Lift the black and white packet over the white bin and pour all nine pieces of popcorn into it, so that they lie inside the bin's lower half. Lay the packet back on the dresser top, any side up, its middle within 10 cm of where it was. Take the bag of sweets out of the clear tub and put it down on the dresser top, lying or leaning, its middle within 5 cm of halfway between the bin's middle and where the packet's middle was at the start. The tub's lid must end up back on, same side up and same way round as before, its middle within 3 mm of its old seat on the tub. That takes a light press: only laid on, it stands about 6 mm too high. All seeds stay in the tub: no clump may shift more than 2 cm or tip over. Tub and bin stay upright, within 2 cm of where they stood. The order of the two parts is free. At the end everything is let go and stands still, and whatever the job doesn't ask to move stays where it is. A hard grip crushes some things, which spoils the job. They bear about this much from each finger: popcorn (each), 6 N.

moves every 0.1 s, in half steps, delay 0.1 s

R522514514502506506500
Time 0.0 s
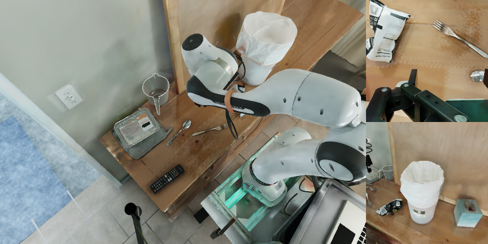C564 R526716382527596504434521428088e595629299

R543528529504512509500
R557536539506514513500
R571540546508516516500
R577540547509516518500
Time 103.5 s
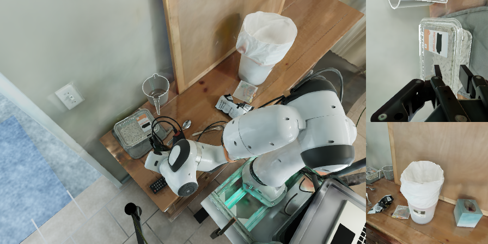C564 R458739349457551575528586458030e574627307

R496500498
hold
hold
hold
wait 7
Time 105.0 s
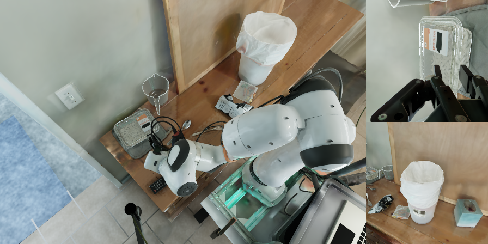C564 R458739349457551574529586457030e574627308

hold
hold
hold
hold
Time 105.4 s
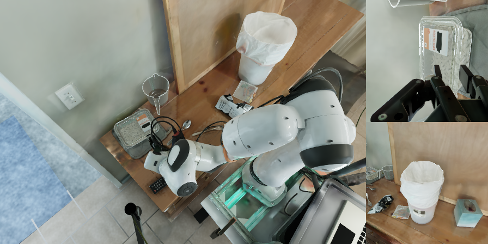C564 R458739349457551574529586457030e574627308

hold
hold
hold
hold
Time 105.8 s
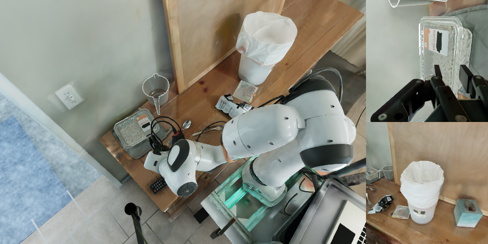C564 R458739349457551574529586457030e574627308

done
